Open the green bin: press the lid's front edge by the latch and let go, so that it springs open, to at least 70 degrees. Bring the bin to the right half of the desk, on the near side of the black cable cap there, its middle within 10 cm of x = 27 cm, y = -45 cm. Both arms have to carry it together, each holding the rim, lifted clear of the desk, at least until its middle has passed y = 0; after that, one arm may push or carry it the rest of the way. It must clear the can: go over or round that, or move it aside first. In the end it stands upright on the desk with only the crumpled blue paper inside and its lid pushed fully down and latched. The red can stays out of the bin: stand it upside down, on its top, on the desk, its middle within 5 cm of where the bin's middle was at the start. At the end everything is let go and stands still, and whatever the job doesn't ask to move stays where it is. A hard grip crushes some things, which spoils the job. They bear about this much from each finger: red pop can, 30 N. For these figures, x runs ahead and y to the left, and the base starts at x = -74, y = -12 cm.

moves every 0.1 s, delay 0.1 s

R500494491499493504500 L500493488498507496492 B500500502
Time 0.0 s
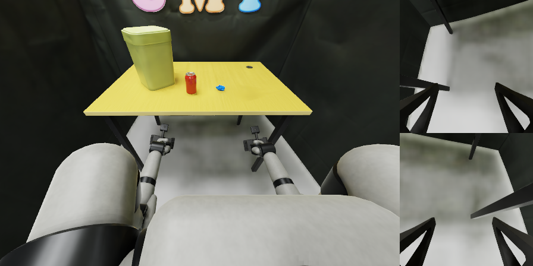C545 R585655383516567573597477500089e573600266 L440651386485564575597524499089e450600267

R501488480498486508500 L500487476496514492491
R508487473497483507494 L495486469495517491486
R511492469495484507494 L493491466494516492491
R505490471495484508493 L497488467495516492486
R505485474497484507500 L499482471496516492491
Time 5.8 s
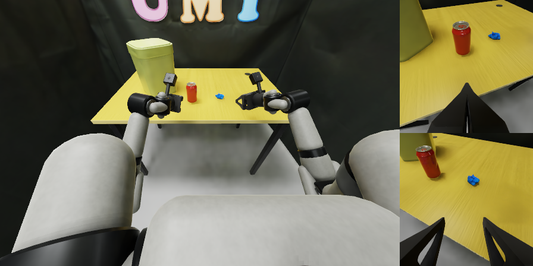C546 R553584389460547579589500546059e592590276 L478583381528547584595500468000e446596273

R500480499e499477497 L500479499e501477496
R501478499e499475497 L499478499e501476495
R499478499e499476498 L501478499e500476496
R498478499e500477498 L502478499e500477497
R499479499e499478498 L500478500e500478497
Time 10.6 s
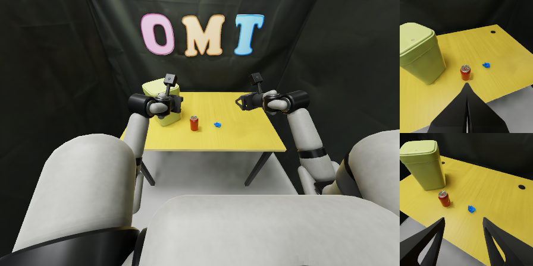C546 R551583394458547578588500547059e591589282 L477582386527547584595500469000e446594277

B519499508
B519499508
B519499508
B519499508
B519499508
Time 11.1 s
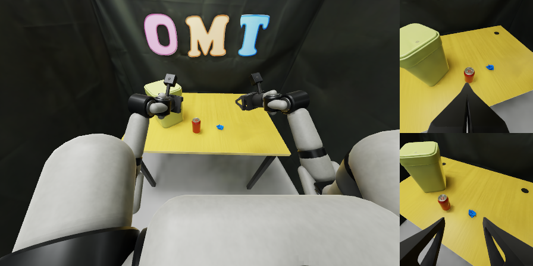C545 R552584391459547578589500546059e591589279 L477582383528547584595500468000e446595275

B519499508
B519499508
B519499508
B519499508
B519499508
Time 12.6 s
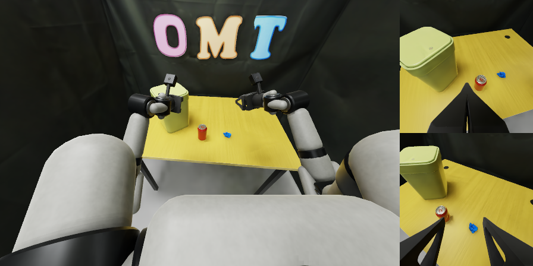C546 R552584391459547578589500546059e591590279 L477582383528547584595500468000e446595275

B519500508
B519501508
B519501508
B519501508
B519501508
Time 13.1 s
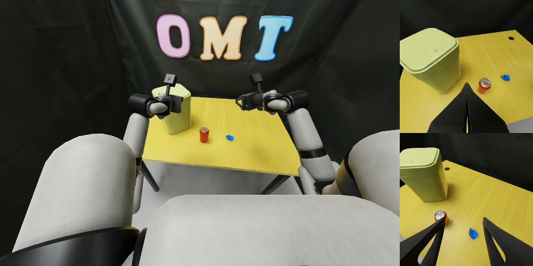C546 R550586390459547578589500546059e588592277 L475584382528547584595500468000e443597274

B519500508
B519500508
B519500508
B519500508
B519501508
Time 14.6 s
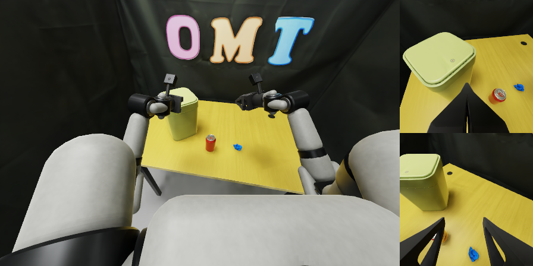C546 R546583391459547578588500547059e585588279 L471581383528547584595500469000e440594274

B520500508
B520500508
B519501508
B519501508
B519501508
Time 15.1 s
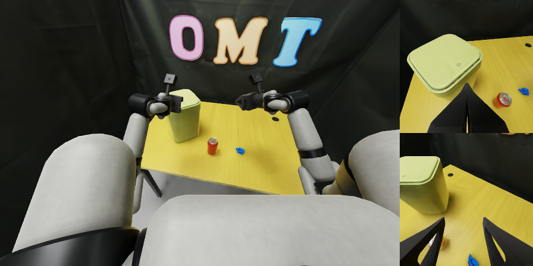C546 R549586389459547578589500547059e588592277 L474584381528547584595500468000e443597273

B519500508
B519500508
B519500508
B519500508
B519501508
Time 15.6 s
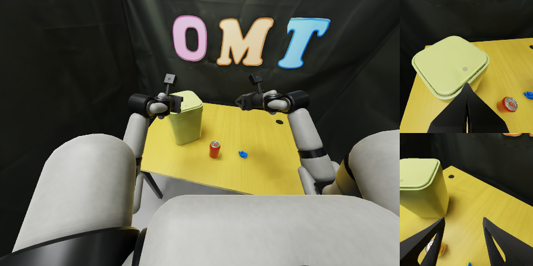C546 R551584390459547578589500546059e590589278 L476582383528547584595500468000e445595275

B519501508
B519501508
B519500508
B519500508
B519500508
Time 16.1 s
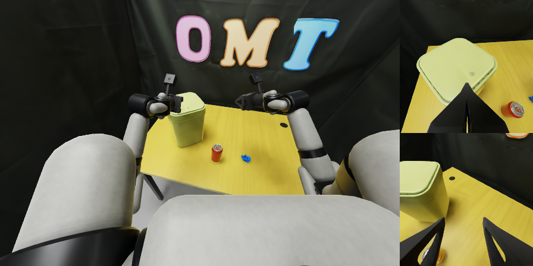C546 R551584388459547578589500546059e589590275 L476582380528547584595500468000e444595272

B519500508
B519501508
B520501508
B520501508
B520500508
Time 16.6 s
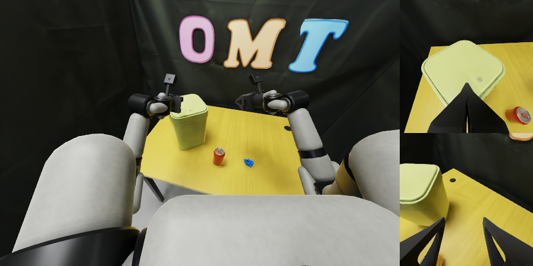C546 R550586389460547579589500545059e587591277 L475584382529547583594500467000e442597274

B519500508
B519500508
B514500506
B509501503
hold
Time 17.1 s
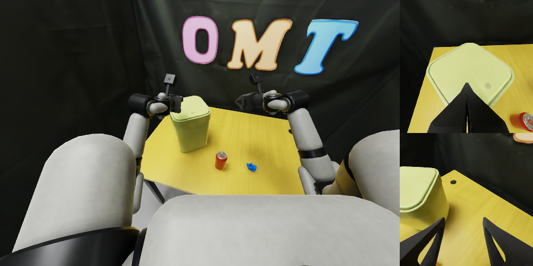C545 R550585391459547579589500546059e588590279 L475583384528547583595500468000e444596276

hold
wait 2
L512508500497495501500
L524517500493490502500
L526517499493491501500
L522514501494490501500
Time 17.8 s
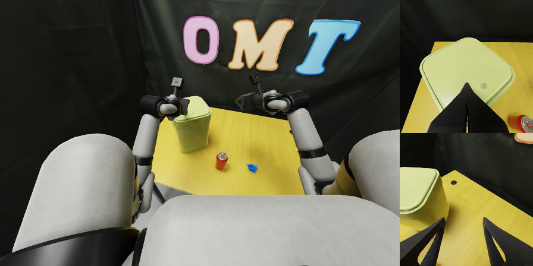C545 R550585391459547579589500546059e588590278 L482587383522552582597500474000e452598278

L523518501492487502500e559509507
L526517499493490501500e558507504
L518514499496495498500
L509517499497497499500
L503522499497497501500
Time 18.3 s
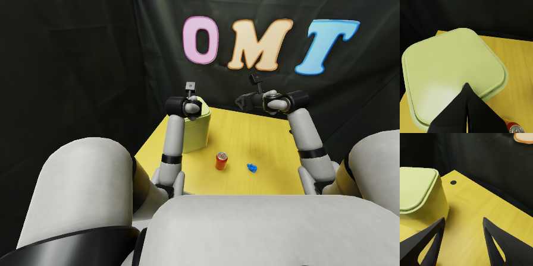C545 R550585391459547579589500546059e588590278 L491595384508560580599500490000e472601280

L502520499
L499510500
L499506499e507502495
L499505498e507501496
L500505497
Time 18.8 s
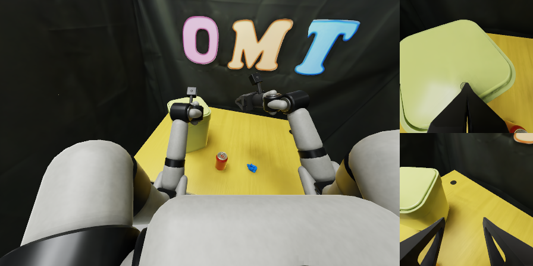C545 R550585391459547579589500546059e588590278 L491599384506560580600501492000e474603277

L497492487500502499500
L494479478501503498500
L490484478502504497500
L488496483502503497500
L487505485501502499500e495508482
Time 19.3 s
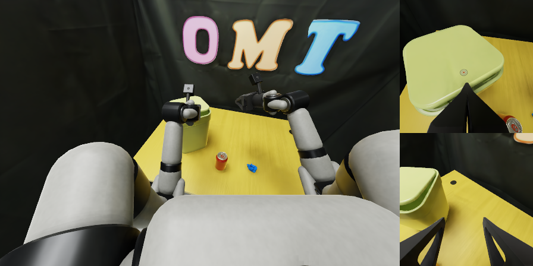C545 R550585391459547579589500546059e588590278 L490593377513557581599497487000e472604275

L490504489501502499500e498506484
L494500491
L495499492501501499500
L495500495
L494500496501501499500
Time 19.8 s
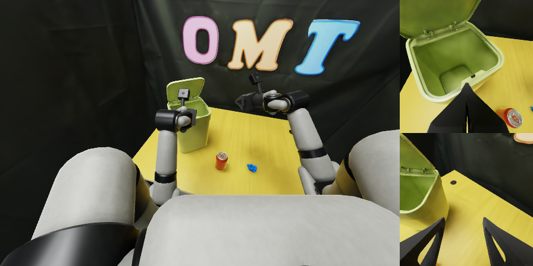C545 R550585391459547579589500546059e588590278 L487595372516556581599495484000e470607268

L495499495
L493499494502501499500
L492498496
L493499499
L496497501
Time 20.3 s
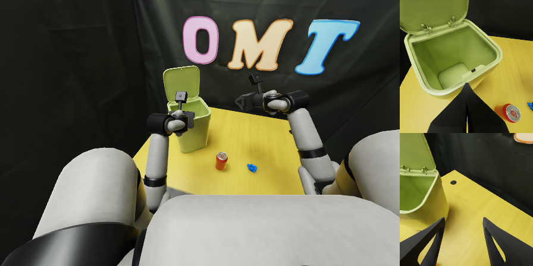C545 R550585391459547579589500546059e588590278 L486596370521555581598492480000e463607266

L497497501
L497497501
L497496501
L497497501
L498498501
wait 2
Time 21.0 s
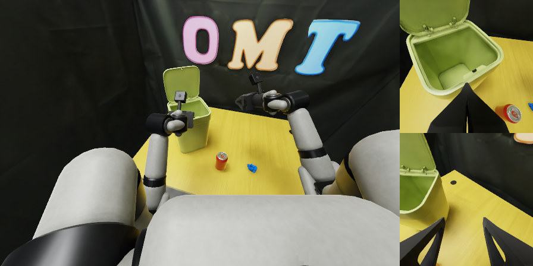C545 R550585391459547579589500546059e588590279 L485595370520554582598493481000e463607266

hold
R487502508498502499500 L493499506498495501514
R475506516496503498500 L486500513497491501512
R468505519495502498500 L485499516496489501509
R472502519496502498500 L485499516496489501512e527494518
R472503520496503497500 L486498516496489500512e528493519
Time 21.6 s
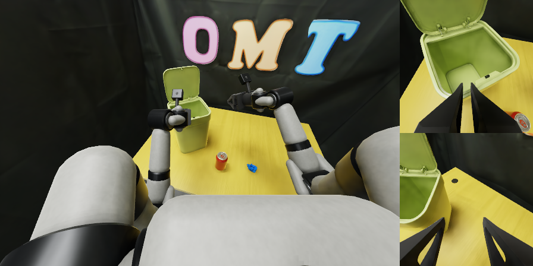C545 R541588396462552577590501544059e581589286 L479596374507557582600496494014e467606270

R470505519495503497500 L491498515496491498507
R469504518495502498500 L487498515496490500513
R469502519496502498500 L484499516496489501512
R470503518496502497500 L487499515496490500506
R469504518496502497500 L487498515496490500512e525485519
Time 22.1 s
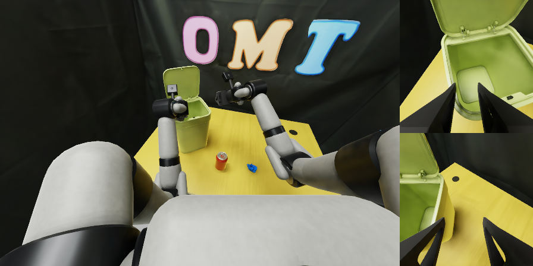C545 R527592405467560573592501540059e568583297 L471596382492563577599497513034e477602279

R469503518496502497500 L487497515496490500512e526484519
R471501517496502498500 L494498514497493498507
R479497512 L496497510498495499500
R484496510499501499500 L495498507498496500508
R488500509 L495498507498496500508
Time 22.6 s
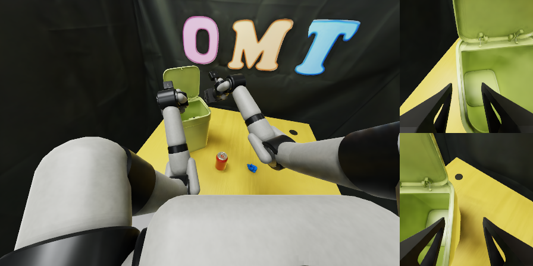C545 R514595413471566569593501538059e556575305 L464596388481567572596499527048e486596286

R487501508499501498500e480490505 L496498507499496500500e516489508
R489498507499501498500e481491504 L498497506499497500500e518489507
R488499505 L504498506500499498500
R490499504 L503498505500499499500
R497498503 L502498504
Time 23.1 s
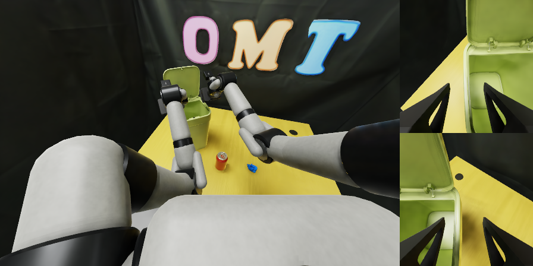C545 R509596416473568568593500537059e549570307 L461596390475568569594500534053e491593289

R497499503499501500500 L500499503499499500500
R495499504 L500499504499498500500
R492498505 L499497504e513490505
R494497504500500499500 L501497503e512491504
R498497502 L506498503
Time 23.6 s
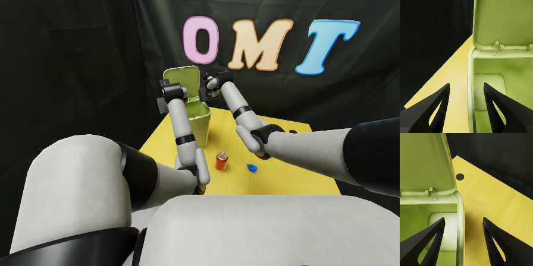C545 R506597417474569567593500536059e546567308 L459596391472569567593502537053e493591291

R500497501 L505499502
R501498501 L505500502
L505500501
L505499501
L503499501
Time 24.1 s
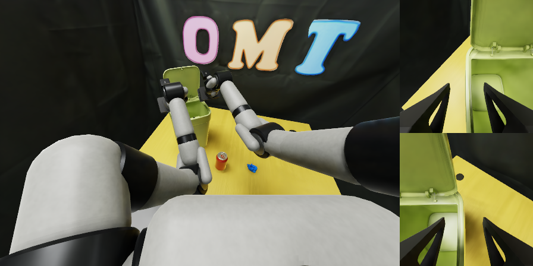C545 R506596418474569567593499536059e546566309 L460596392473569567593501537053e494590291

L503499501
L502499501
L501499500
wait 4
R498514499 L500513500500499500500
R496529498 L501528500
R497527497 L501528498
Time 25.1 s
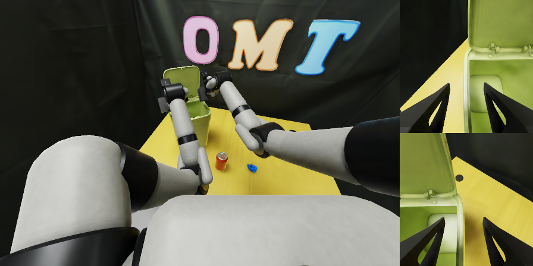C545 R506598419474568569593499536059e545567309 L460598392473568569593501536053e495591290

R498523495 L500521496
R497514498 L499513499500499499500
R497507499500499501460 L499508500500499499460
R497504499500499500460 L499507499499499499460
R499502499500500500460 L497503499499499500462
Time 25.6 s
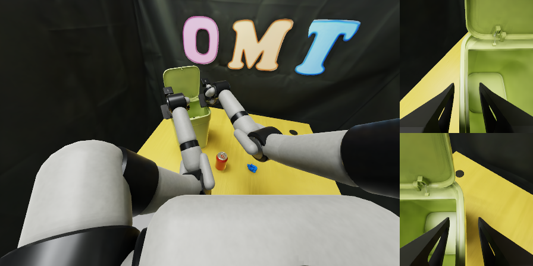C545 R506606418474569568593500536034e545569308 L461606392473568568593500536029e496593288

R499501499500500500476 L498502499499499500482
R500501499500500500488 L498502499499500500489
R500501499500500500488 L499502499499500500489
R501502499500500499488 L498502499499499500489
R511489497500502499490 L508489500499501500490
R521475496499504500490 L518475502500504500490
R529473497500505501490 L526474504500506500490
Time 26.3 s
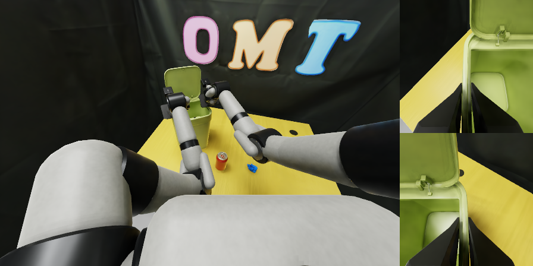C545 R507606416475570567594500535013e546571307 L463605392474570566593500536013e497592288

R529475501503505501490 L525477508502505500490
R525481500502505500490e504509495 L522482507502504500490
R522488498501504500490e501507496 L518487504501504501490
R515489499501503501490 L513487503501503501490
R507489501 L507488503
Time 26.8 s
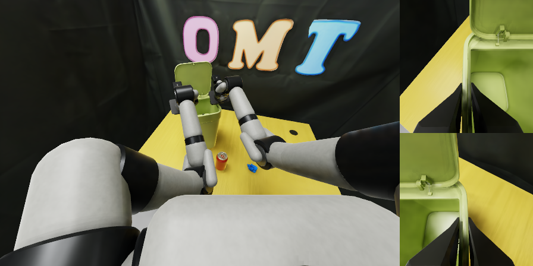C545 R521601414481571568596499527013e550575305 L474600393481571568596500527013e498590290

R508488502 L506488503
R510489501501502501490 L508488503502501501490
R509487501 L509488503
R508489501 L507489503502502501490
R508489501502501500490 L507489502
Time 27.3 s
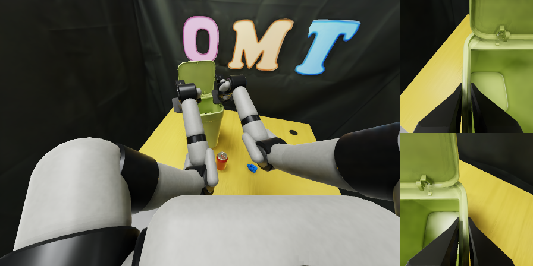C545 R524599414482570569597500525013e551576304 L477599394482571568597500526013e499589290

R508488501502502500490 L507490503e506495501
R507488501 L507490503501501501490
R506490502 L505490502
R503491502 L502491502
R501491502 L501491502
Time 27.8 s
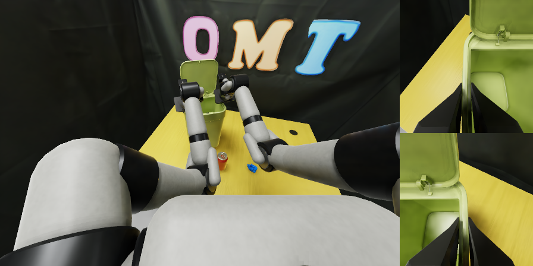C545 R527598413483570569597500523013e552577304 L480598394483571569597500524013e500588290

R501491502 L501491502
R501491502 L501491502
R501491502 L501491502
R501491502 L501492501
R501493502 L501495501
R501495501 L501497501
R500496501 L500498500
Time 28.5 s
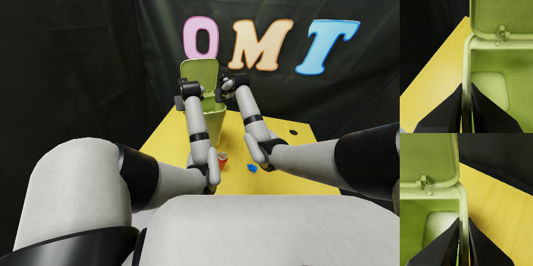C545 R527597414483570570597500523013e552577304 L480596395483570569597500524013e500588290

R500497501e495500500
R500497501
hold
hold
hold
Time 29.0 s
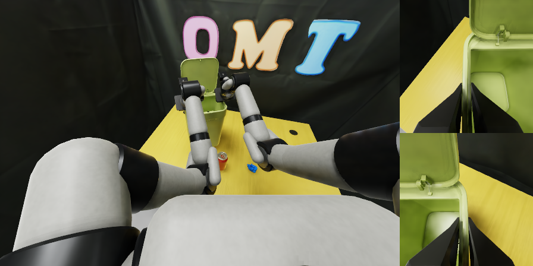C545 R527596414484570570597500523013e552577304 L480596395483570569597501524013e501588291

B503496495
B506492490
B508487486
B510484483
B510483482
B510483482
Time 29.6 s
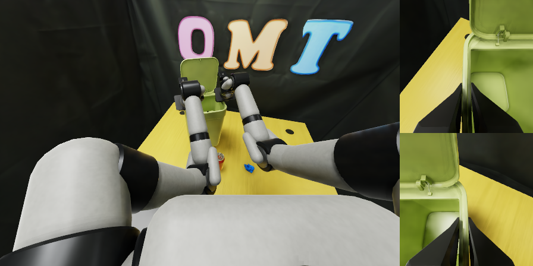C545 R527594411483570570597500524013e551574301 L480593391482570569597501525013e501585287

B509483482
B509483483
B509483483
B510483483
B510483482
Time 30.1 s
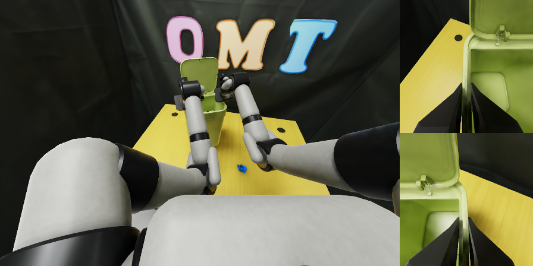C545 R531590413483570570597500524013e555571303 L484590393482570569597501525013e504582289

B510483482
B510483482
B509483482
B509483483
B509483483
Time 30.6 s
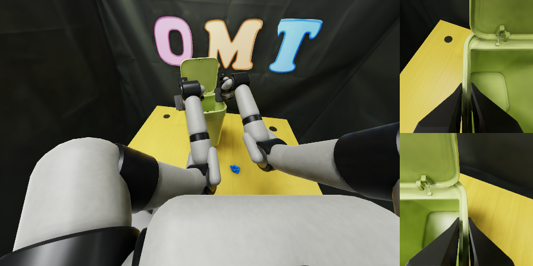C545 R527596414483570570597500523013e551576304 L480595395482570569597501524013e501587291

B510483483
B510483482
B510482482
B510482482
B510482483
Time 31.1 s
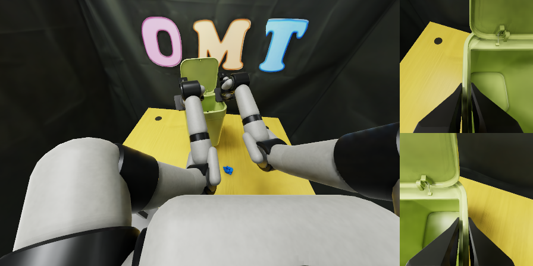C546 R527595412483570570597500524013e551575302 L480594393482570569597501525013e501586289

B510483483
B510483483
B510483482
B510483482
B510483482
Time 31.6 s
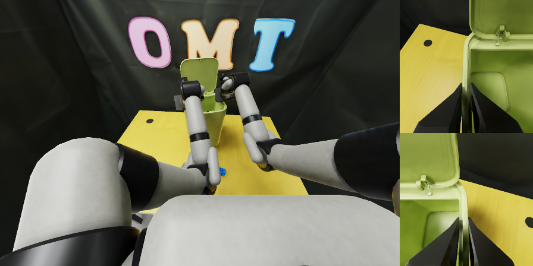C546 R529597413483570570597500523013e552577303 L481596394482570569597501524013e502588290

B509483482
B509483483
B509483483
B510483483
B510483482
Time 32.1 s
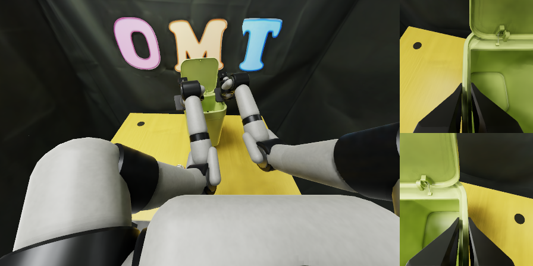C545 R530595416483570570597500523013e554576306 L483595396482570569597501524013e504587292

B508487488
B505492493
hold
hold
hold
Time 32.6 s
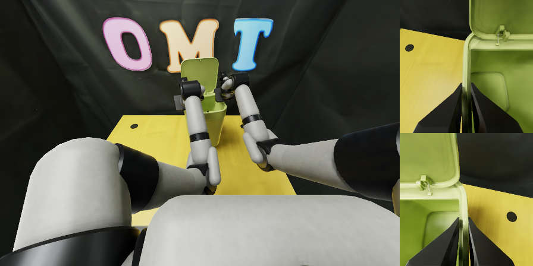C546 R527595412483570570597500524013e552576303 L480594393482570569597501525013e501587289

hold
R514500495500504500490 L513499502500504500490
R529500490500508500490 L525499504500508500490
R538500488500510500490 L531499505500510500490
R526502492499507500490 L521500503500507500490
R525501492499507500490 L520499504500507500490
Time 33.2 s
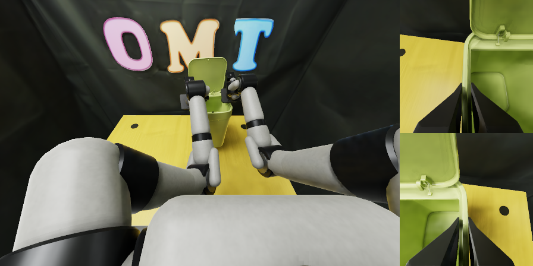C546 R537595409489569571599500515013e553580300 L488594394488569571599500516013e501587289

R530500489500508500490 L526498505500509500490
R537500488500510500490 L532497506500510500490
R523502491500507500490e496508494 L520498503500506500490
R524502491500507499490e495507494 L521499503500506501490
R527500489500508501490 L527497504501509501490
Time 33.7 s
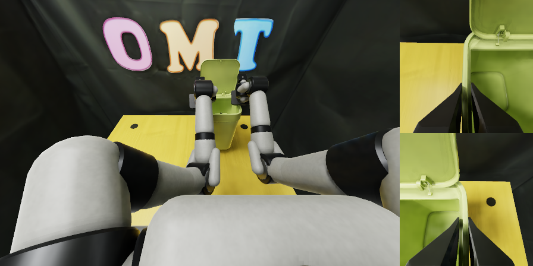C546 R551595405500570572600499501013e553585297 L501595396499570571600499502013e501586289

R534500487500510501490 L533496506501510500490
R521499492500506500490 L519497504501506500490
R521500489500506500490 L519498501500506500490
R526499485500508500490 L527499499500508500490
R533501481500510499490 L532499498501509501490
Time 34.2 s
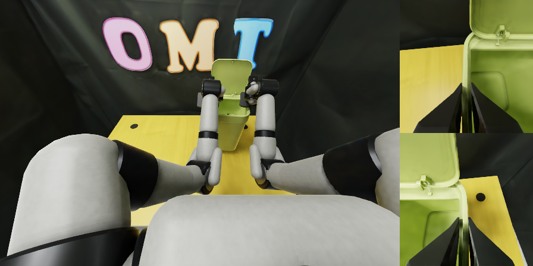C546 R564595399508569572599501488013e553588293 L513594398508570571599500489013e500585290

R530504478499509499490 L530502494500508501490e494501500
R528505476499508499490 L529502491500508500490e494503499
R526506476500507500490 L527503490500508501490
R524506473500507500490e496512485 L525504487501507501490
R522507471499506500490e496513483 L524506483500507500490
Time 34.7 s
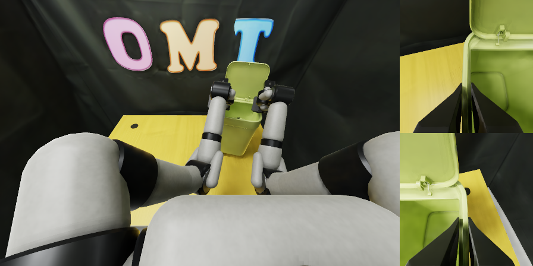C546 R579596388519569570596501473013e553594288 L528595394518569570597501475013e499586290

R521509470499506500490 L523508481499506500490
R511506482500503500490 L513504489500504500490
R510505484500503500490 L511504490500503500490
R511506483499503500490 L512504489500503500490
R511505483500503500490 L514505488500503500490
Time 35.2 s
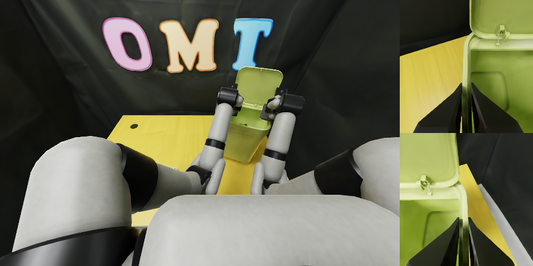C546 R588599377525569568594501465013e553599281 L538599387525569568594500466013e499588286

R509505486 L510505490500502500490
R505503491500501500490 L506502494
R502505495 L503503497501501500490
R501507497 L501505499
R501508498 L501506500
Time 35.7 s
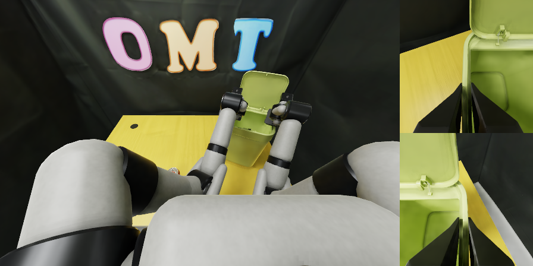C546 R591602371527570566592500462013e553601277 L542602384527570566593500462013e500590284

R501507499 L502506500
R500505499 L501503500
R499506500 L500503500
R499507500 L500505501
R499507501 L499504501
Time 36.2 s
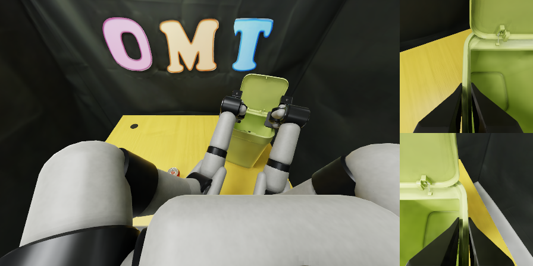C546 R592605371528569567592500461013e553603275 L543604383528569567592500462013e499591283

R498506500499500500540 L499502501500500500540
R498505500499500500540 L499501500500500500540
R499505499499500500532 L499501500500500501532
R499506499498500500512 L499501500500500500512
R499505499
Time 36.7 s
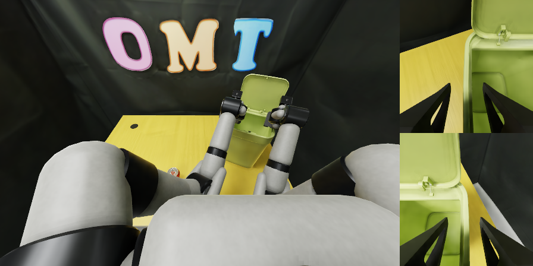C546 R592605371528568567592500461050e553603275 L543605384528569567592500462051e499592282

R499504499
R499503499
R500502499
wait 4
R500479501505495499500 L497480500
R501458501509491497500 L494459501
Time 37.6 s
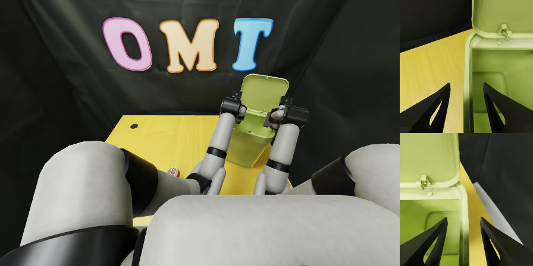C546 R592605371528569567592500462051e554603275 L542605383527569567592500462052e498592283

R504463502508488498500 L481463505503501499500
R508482503504487499500 L473477509505502498500
R509495502500487499500 L463497507503501500500
R508496502500486499507 L463503505502501500500
R508496502500486500507 L464497505503502499500
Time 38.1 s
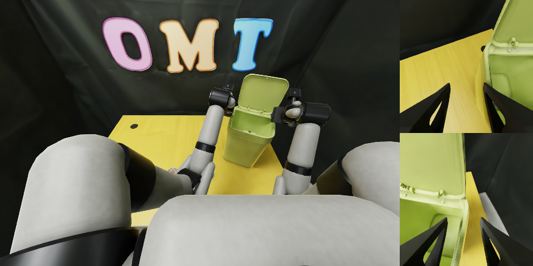C546 R594595372513562577598502482052e568602272 L530596386530566569592499461052e491592286

R508494503501487500505 L464495506504502500500
R505493503501492499500 L478496504503501500500
R505494503501491499500e526490493 L478497503502501499500
R504493503501487500500 L473496503503502498500
R512494502501487499500 L461498506503501499500
